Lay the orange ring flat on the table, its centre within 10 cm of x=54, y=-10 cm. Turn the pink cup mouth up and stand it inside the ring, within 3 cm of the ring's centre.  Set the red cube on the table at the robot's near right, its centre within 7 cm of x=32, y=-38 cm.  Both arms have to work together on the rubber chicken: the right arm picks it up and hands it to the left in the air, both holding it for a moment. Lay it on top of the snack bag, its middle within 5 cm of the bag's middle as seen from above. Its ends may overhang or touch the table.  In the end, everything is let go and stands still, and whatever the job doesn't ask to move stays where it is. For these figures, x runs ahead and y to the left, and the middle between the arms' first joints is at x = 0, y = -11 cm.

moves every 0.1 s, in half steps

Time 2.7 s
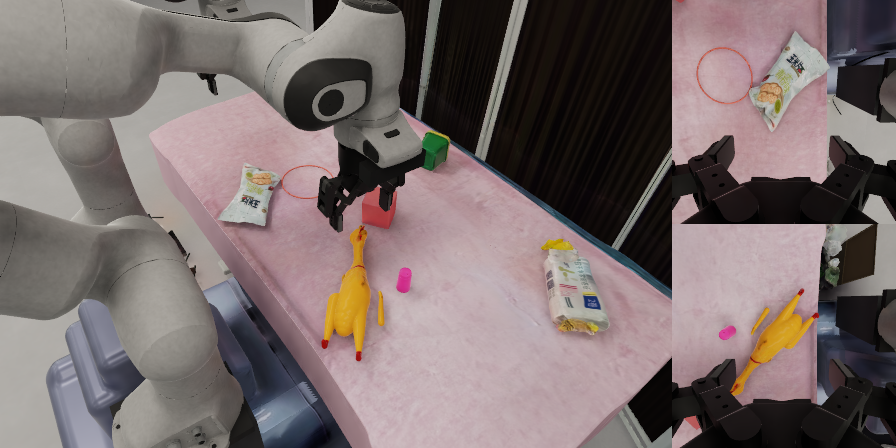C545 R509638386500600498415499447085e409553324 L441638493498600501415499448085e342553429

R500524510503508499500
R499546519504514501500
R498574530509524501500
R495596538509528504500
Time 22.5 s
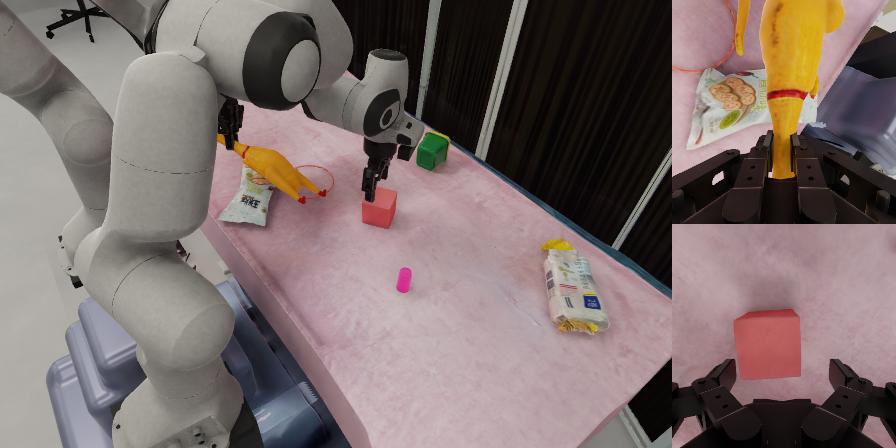C545 R523689465498600500460499408085e469562382 L433674491504593463474465410014e362546444

R511502515 L424522508500480517490
R510504514 L447534502503488514490
R508504513 L465540498504494512490
R504506508 L477542498506496509490
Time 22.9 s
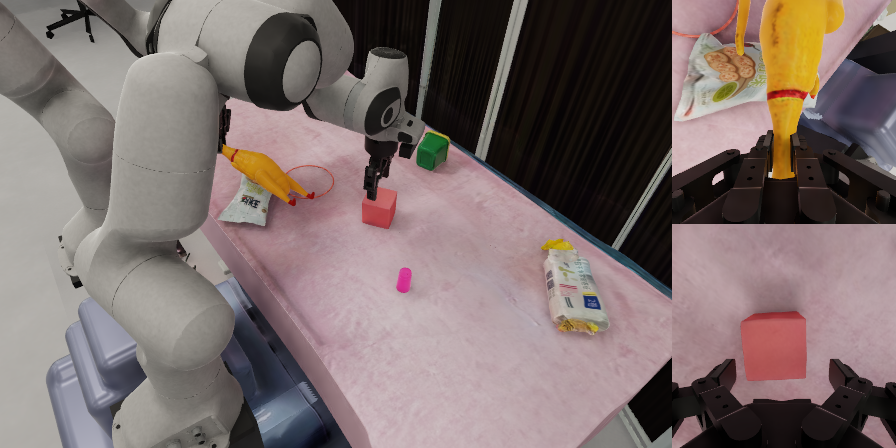C545 R524689466500600500461500408085e469563382 L426678491502593462481463409014e362546444

R501506506 L481542504506496509490
R501502503 L485536504506498509490
L488532504505498506490
L491528503505498506490
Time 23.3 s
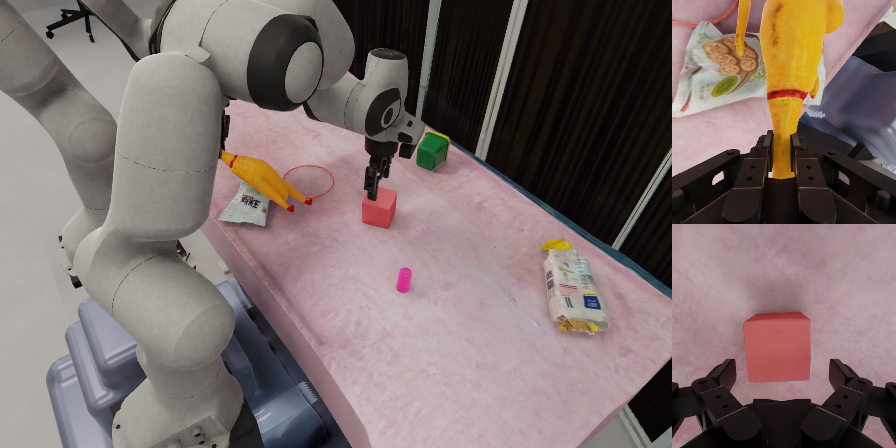C545 R524690467500600500462500408085e470563383 L425682492501593463483464408014e365546446

L492528504505500506490
L493528503505500506490
L494526501505500503490
L496522499505500503490
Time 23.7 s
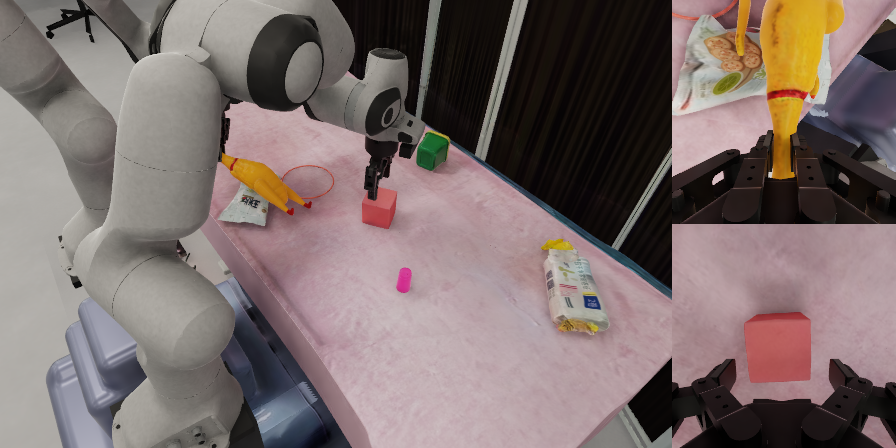C545 R524689467500600500461500408085e470563383 L424684492500593464483464408014e367545448

L496516499
L497512498
L497508498
L497508498
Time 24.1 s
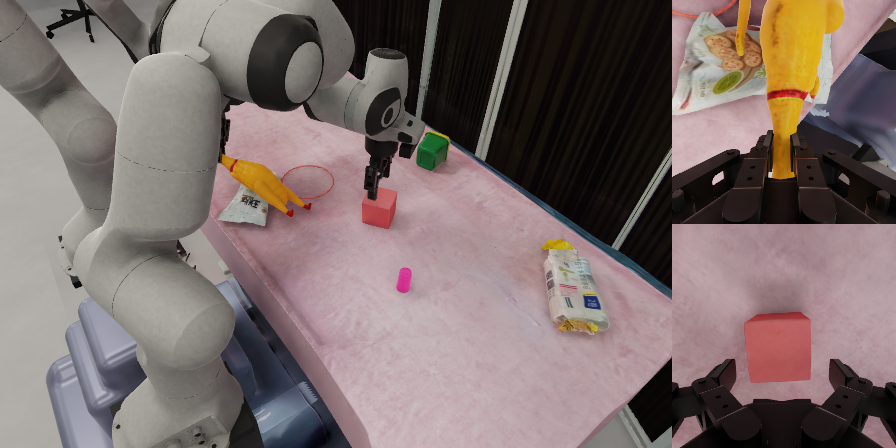C545 R524689467500600500461500408085e470563383 L424685492500593464484464408014e367545449

L497508498
L497508498
L497506498
hold
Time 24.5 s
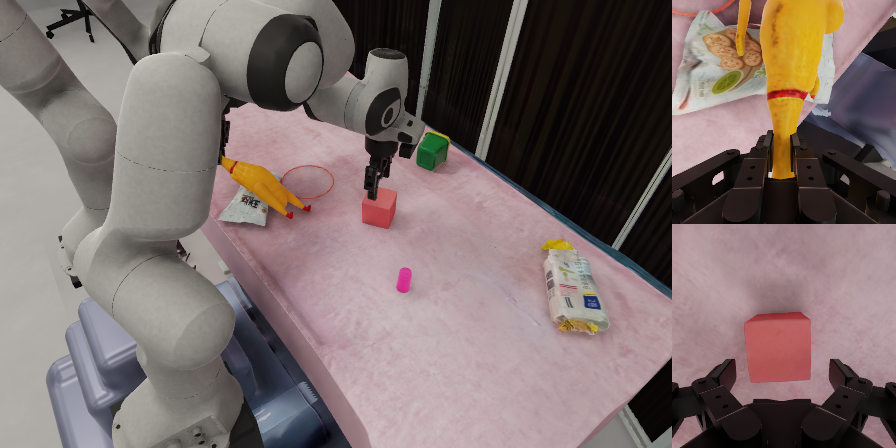C545 R524689467500600500461500408085e470563383 L424686492499594465483465408014e367545448

hold
hold
hold
hold
